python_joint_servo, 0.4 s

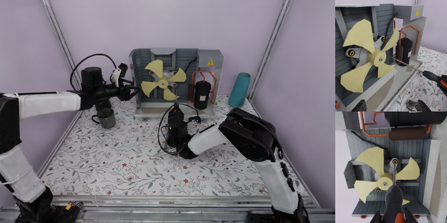R joints 55 126 69 59 58 90, 414 -52 172, 100 -5 2, 2 2 -100, 28. L joints -19 99 70 17 30 6, 455 142 278, 62 -76 -19, -77 -63 0, 60. Camera -176 -38 661, 77 4 -64, 4 -100 -1
right.servo_j([0.962, 2.208, 1.197, 1.026, 1.011, 1.578])
right.gripper.move(0.028)
left.servo_j([-0.340, 1.731, 1.213, 0.293, 0.522, 0.099])
left.gripper.move(0.060)

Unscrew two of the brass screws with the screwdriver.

right.servo_j([0.959, 2.204, 1.192, 1.029, 0.999, 1.574])
right.gripper.move(0.000)
